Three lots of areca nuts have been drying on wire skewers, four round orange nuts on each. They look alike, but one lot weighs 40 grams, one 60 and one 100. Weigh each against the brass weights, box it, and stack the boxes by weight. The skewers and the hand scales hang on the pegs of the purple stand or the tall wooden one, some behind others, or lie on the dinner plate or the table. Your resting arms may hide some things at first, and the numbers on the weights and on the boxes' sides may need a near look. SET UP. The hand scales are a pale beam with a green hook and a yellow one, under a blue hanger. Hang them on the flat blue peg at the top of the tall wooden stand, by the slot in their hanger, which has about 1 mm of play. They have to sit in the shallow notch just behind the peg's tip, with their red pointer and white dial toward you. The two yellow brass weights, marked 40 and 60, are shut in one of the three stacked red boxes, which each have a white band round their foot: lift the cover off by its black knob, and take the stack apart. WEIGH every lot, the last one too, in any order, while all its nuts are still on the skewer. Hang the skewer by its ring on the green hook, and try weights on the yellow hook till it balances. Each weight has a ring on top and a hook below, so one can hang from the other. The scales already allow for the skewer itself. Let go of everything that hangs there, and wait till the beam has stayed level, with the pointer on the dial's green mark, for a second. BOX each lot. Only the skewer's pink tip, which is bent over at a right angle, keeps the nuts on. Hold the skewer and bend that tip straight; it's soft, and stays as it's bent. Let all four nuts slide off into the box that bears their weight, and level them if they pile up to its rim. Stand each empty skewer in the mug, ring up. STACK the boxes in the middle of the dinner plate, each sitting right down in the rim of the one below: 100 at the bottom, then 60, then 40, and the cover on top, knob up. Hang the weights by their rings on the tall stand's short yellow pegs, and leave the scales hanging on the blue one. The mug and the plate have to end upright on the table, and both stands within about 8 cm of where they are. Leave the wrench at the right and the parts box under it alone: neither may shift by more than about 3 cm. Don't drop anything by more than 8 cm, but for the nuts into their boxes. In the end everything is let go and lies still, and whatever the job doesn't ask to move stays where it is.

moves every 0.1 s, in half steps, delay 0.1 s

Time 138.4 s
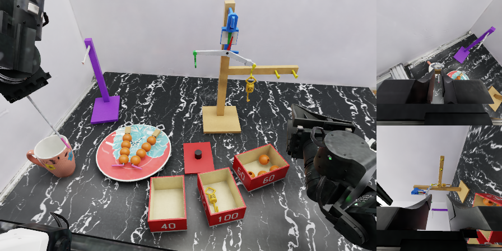C543 R560589359530502595512599494042 L411569355431544557561493579015

L403528504487490510490
L440556509491498507490
L486586512494508503490
L507594507498510500490
L516592504506506499490
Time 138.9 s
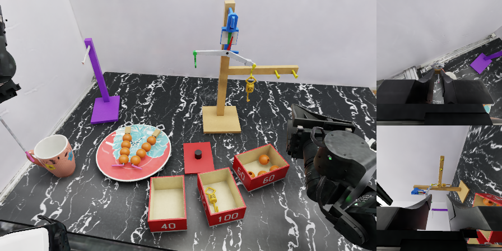C543 R560589359530502595512599494042 L398581353425546547555505583015

L520592504510506499490
L519586506510504499490
L515578506510502499490
L507556505512498499490
L503546504514496500490
